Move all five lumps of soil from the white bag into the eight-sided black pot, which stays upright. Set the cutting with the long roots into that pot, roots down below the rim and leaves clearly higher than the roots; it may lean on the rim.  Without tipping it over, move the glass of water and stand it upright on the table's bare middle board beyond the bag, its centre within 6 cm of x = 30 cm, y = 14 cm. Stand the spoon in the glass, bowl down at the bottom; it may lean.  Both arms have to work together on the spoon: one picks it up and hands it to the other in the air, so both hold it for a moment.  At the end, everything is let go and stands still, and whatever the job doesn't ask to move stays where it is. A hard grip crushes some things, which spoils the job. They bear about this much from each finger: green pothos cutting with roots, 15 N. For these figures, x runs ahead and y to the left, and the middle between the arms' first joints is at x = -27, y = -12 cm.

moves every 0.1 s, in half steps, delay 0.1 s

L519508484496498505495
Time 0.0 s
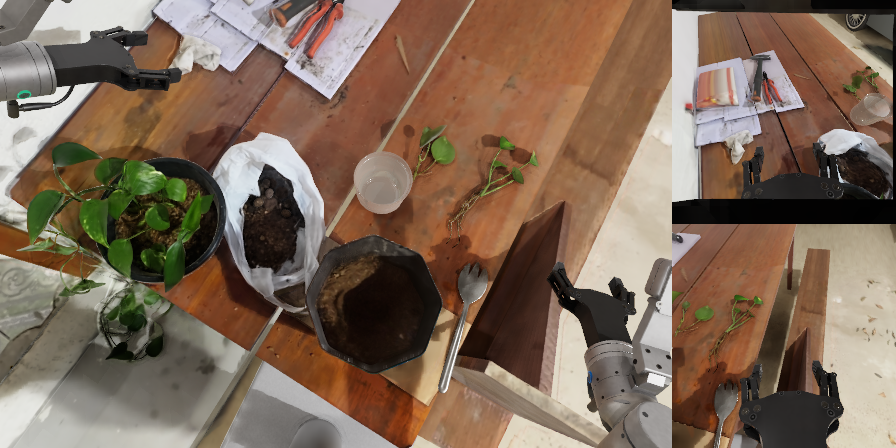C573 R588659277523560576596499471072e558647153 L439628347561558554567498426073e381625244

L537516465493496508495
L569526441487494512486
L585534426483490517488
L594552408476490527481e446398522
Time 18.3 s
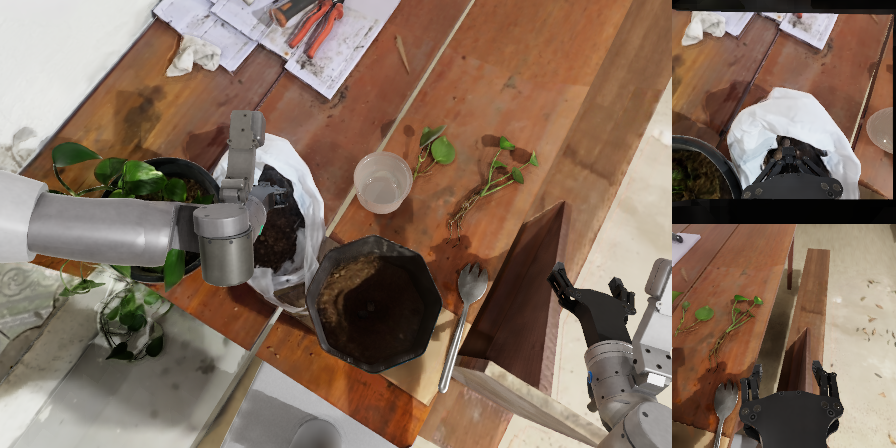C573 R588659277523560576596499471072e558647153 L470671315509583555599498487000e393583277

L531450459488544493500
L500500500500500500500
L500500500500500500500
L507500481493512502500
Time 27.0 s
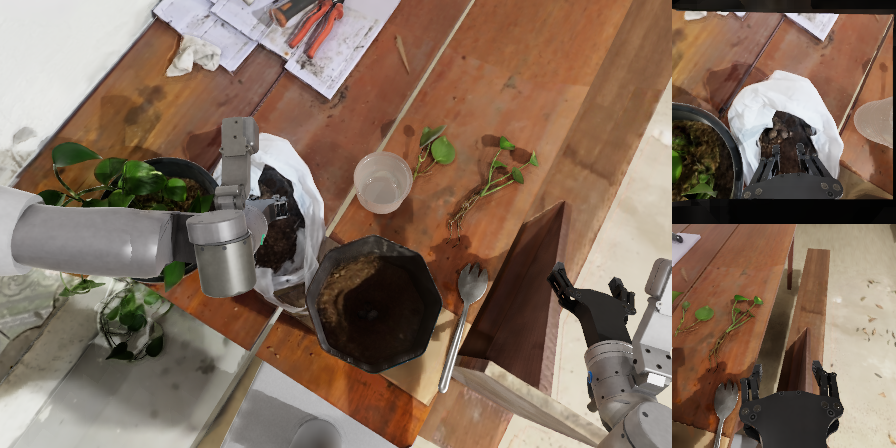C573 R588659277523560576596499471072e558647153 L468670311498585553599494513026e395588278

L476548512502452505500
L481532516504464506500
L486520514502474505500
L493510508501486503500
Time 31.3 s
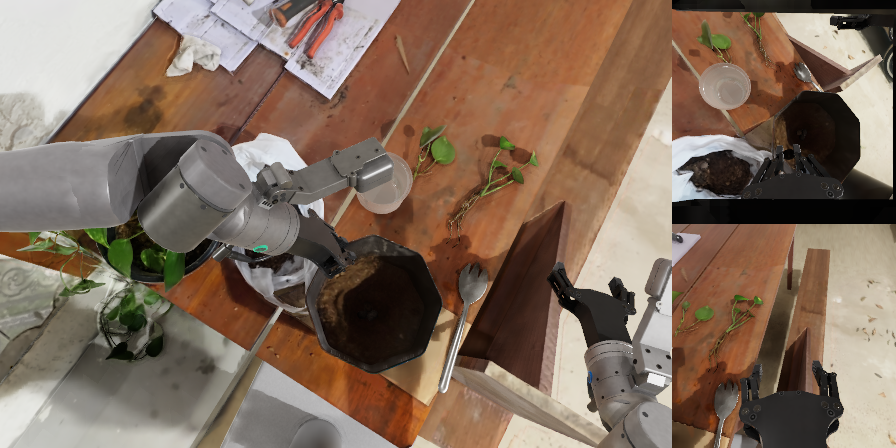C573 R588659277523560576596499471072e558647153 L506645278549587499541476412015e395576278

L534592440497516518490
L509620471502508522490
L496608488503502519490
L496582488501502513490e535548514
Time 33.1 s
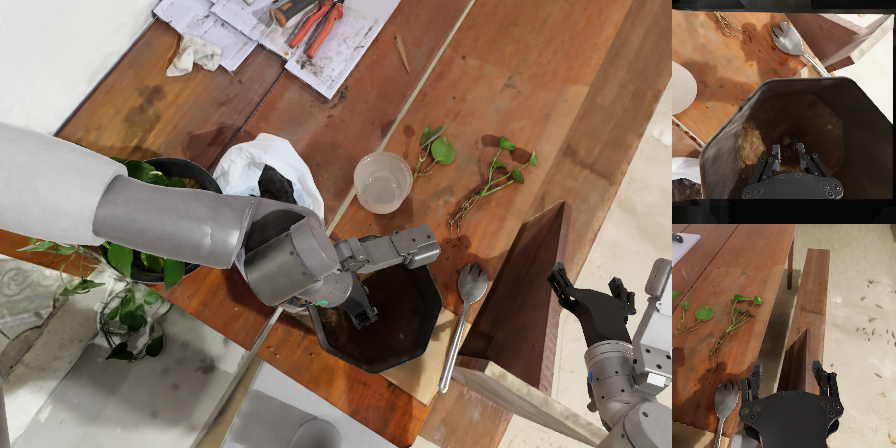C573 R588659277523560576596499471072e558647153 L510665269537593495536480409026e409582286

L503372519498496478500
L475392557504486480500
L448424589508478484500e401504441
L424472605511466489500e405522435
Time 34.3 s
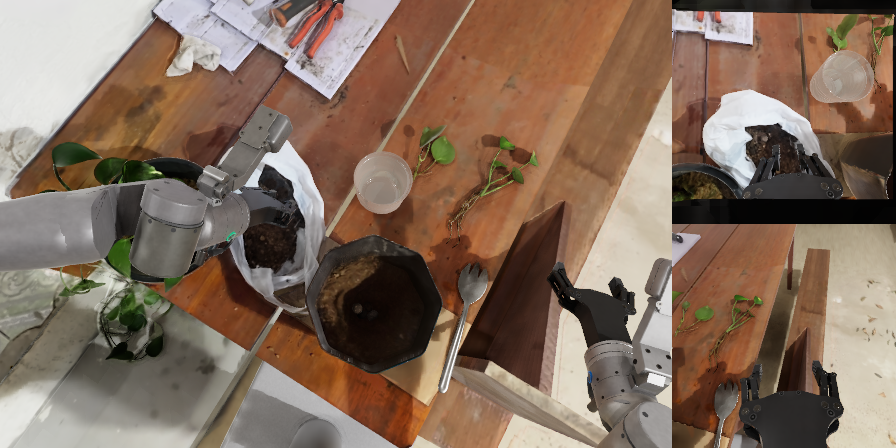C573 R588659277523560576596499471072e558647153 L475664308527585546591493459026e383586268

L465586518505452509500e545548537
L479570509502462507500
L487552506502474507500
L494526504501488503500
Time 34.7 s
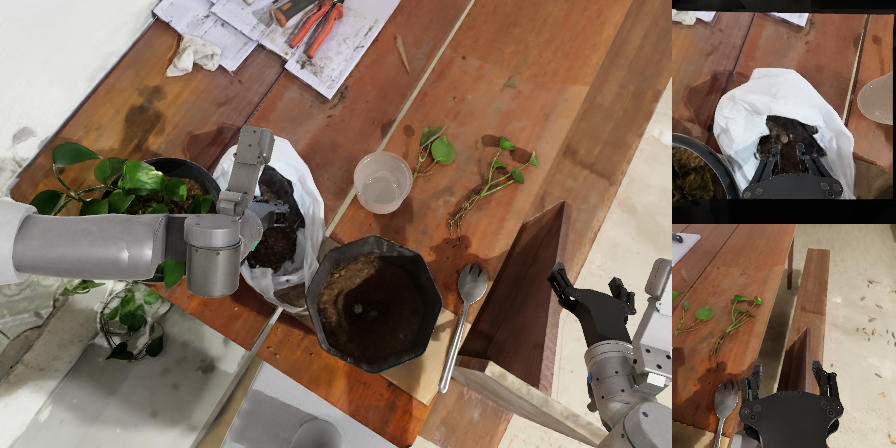C573 R588659277523560576596499471072e558647153 L469677312508584554599499486026e389592274

L499512497
hold
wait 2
L499516514
L499528530
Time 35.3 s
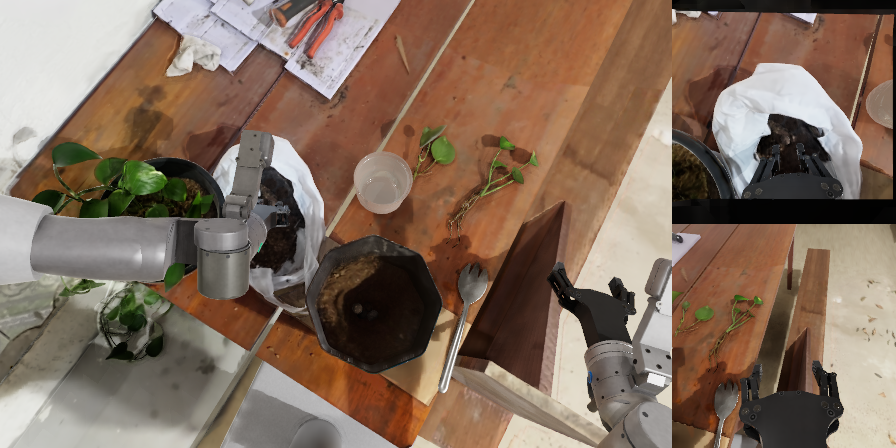C573 R588659277523560576596499471072e558647153 L469679313508584554599499487026e391594275

L499530523
L500528511
L500518500500500500475
L500510500500500500475
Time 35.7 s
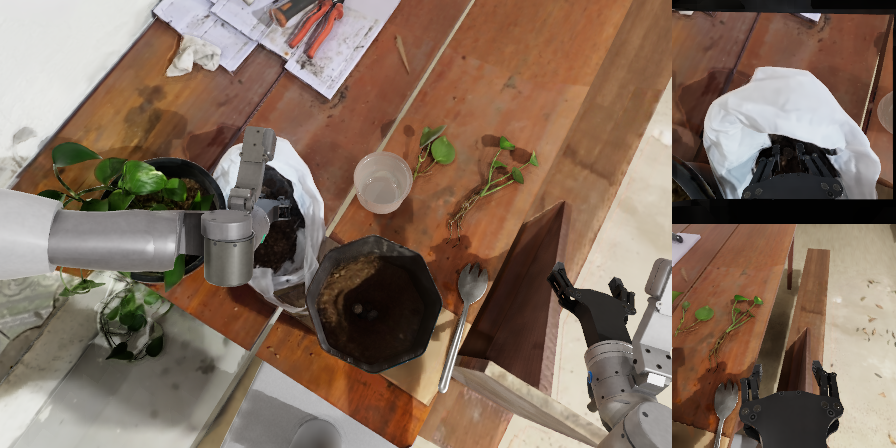C573 R588659277523560576596499471072e558647153 L469685316507584554599500488015e392595276

L503504499500500500486
L501502498500500500489
L501502498500500500489
L501502498499500502489
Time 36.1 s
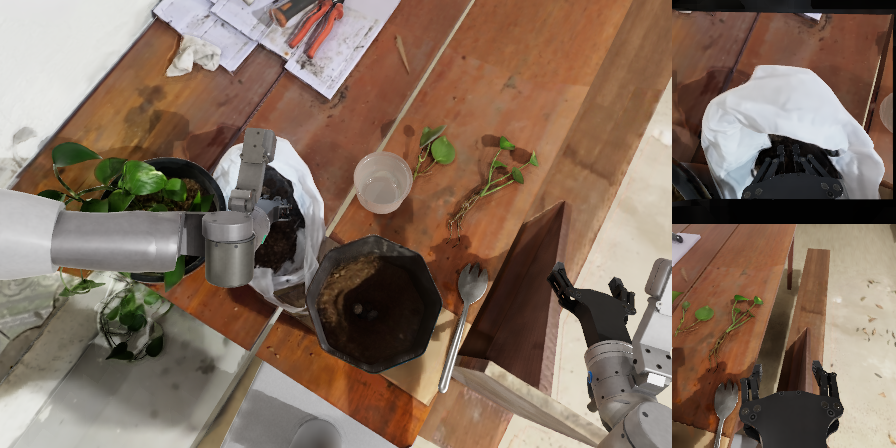C573 R588659277523560576596499471072e558647153 L469685316507584554599499488013e393595276

hold
hold
hold
hold
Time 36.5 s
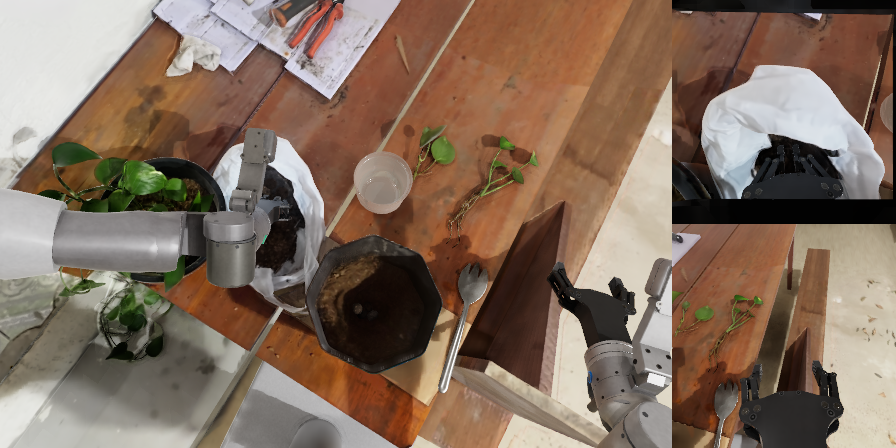C573 R588659277523560576596499471072e558647153 L469685316507584554599500488013e392595276

L501484498
L501466498
L504432484500510496490
L510406470500520494490
L521412468497534492490
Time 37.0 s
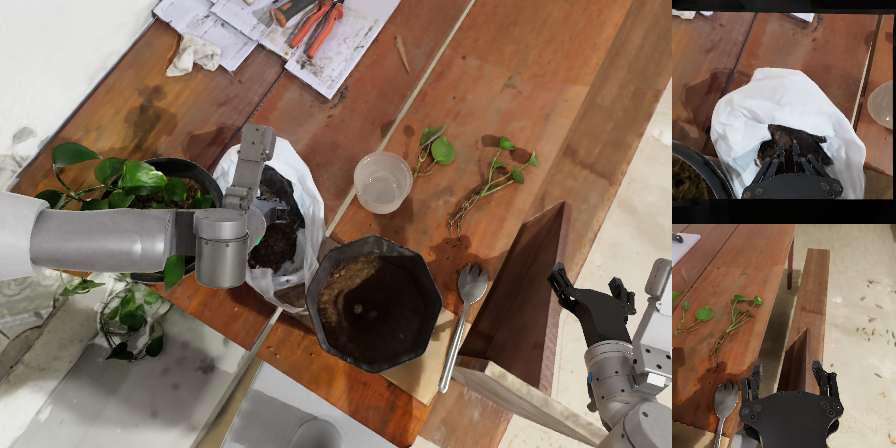C573 R588659277523560576596499471072e558647153 L470674311511585551598499480013e388591273

L534428475496548490490
L539432477496550490490
L545428473494548489490
L557422469494550489490
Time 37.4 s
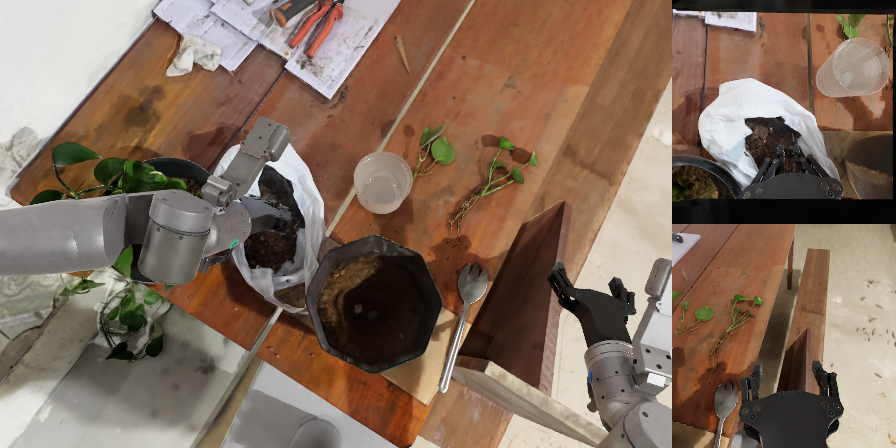C573 R588659277523560576596499471072e558647153 L477663304531587539586491450013e381586267

L561418470494550489490
L569422461493550491490
L577426453493550491490
L586446429491546494490
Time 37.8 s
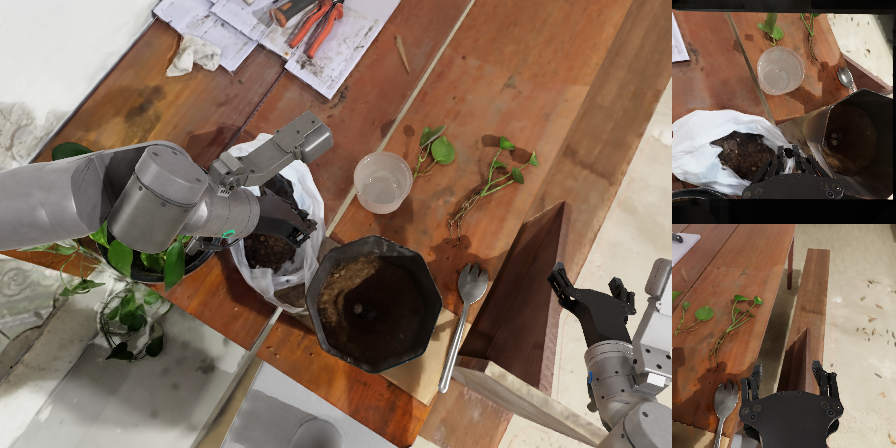C573 R588659277523560576596499471072e558647153 L493647292549586512556479420013e385583270

L588466412492538499490e571506560
L582510401493532506490e586516564
L573546402496526511490
L545590425500516517490
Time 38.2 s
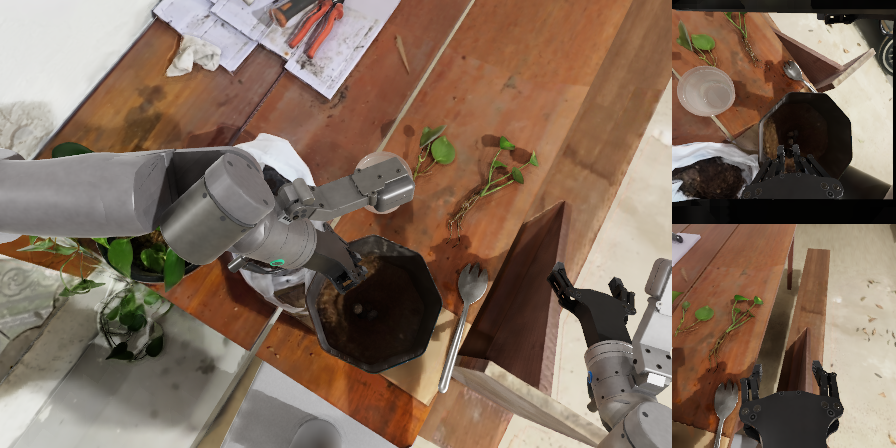C573 R588659277523560576596499471072e558647153 L509648273547588496537476410013e399585281

L522620451503508520490
L506610468501504520490
L503584475500502515490
L503542493502500507514e521530502
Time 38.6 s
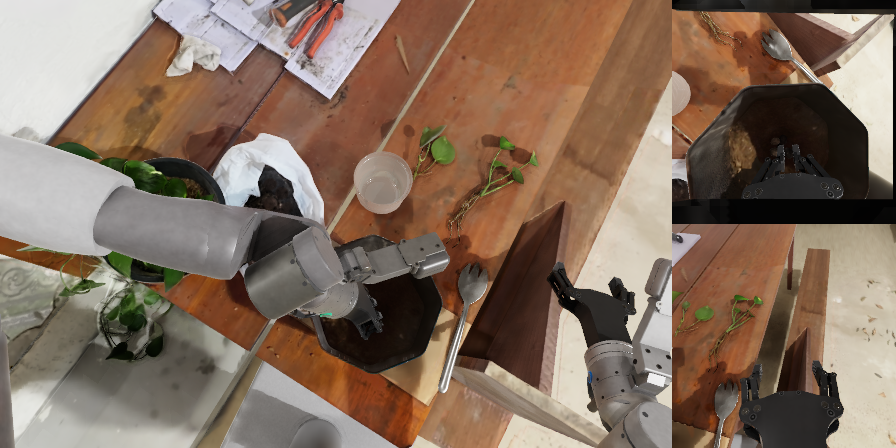C573 R588659277523560576596499471072e558647153 L512669265535593495536482409013e413591287

L501514498500500500514e503518499
L502498505501498498511
L502498507
L502498505
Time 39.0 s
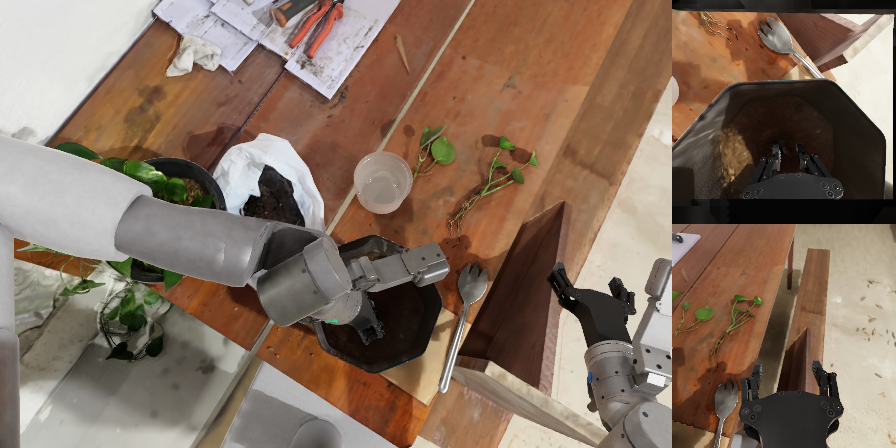C573 R588659277523560576596499471072e558647153 L512671264534594495536481409025e415594287

L502498505
L502498505
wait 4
L501470509500500496500
L499442519499500491500
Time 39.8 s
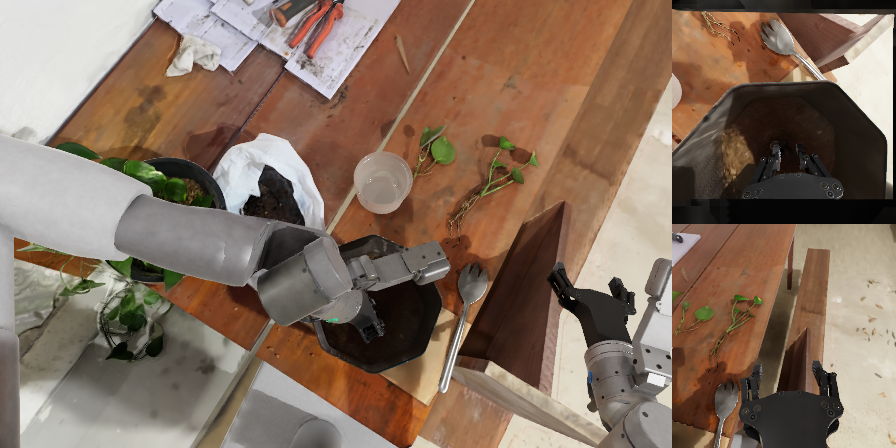C573 R588659277523560576596499471072e558647153 L512669265535593495536481409025e413592286

L499404534498498482500
L500378543497498480500
L497392578498498482506
L496416608500498485506
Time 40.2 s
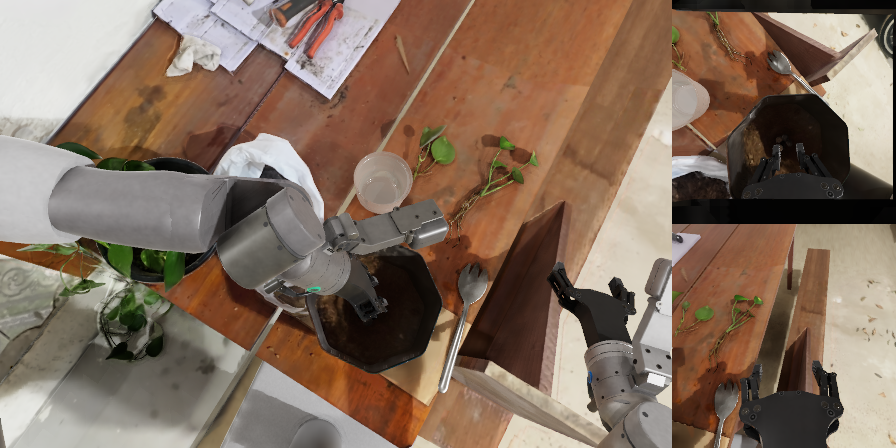C573 R588659277523560576596499471072e558647153 L512648274546588493533475409027e405587284

L489460636502492494511
L489492642506488500508
L489518637514476503505
L490530629521466506500
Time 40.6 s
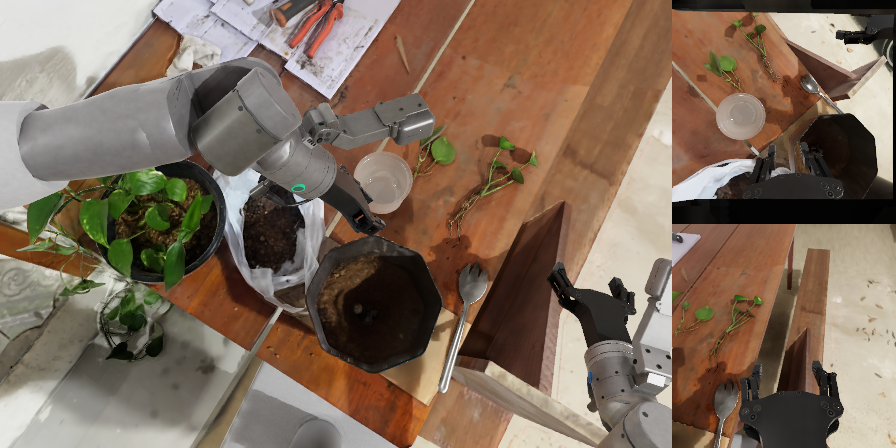C573 R588659277523560576596499471072e558647153 L510643299549587500539479411037e402586283

L489542616525462508500e518496509
L490552606525462508500e523504511
L496558565517476507500
L503564525506490502500
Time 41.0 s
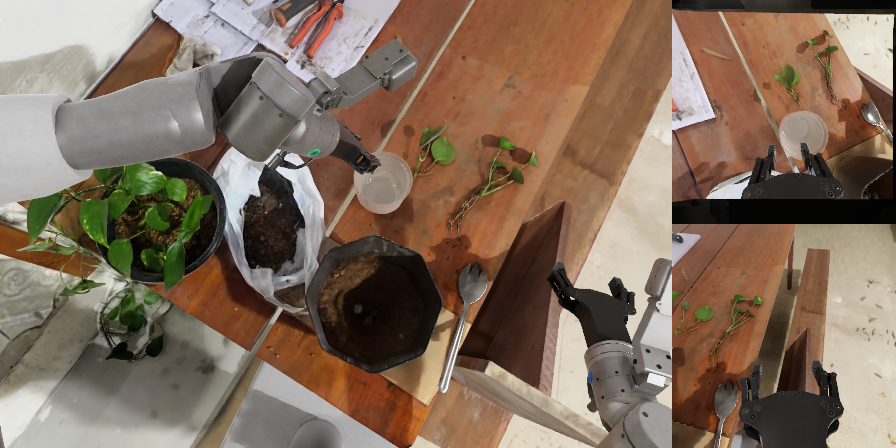C573 R588659277523560576596499471072e558647153 L509652325541586530563497423038e406587284

L503542503
L499518497
L501504496
hold
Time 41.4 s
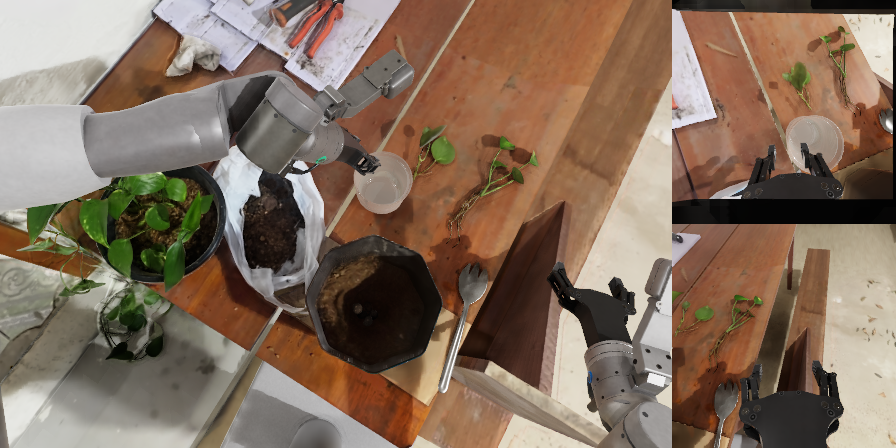C573 R588659277523560576596499471072e558647153 L509658326540586531564498423038e408590285

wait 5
L506518502
L510538506
L506548502
L500546500
L498528499499500502463
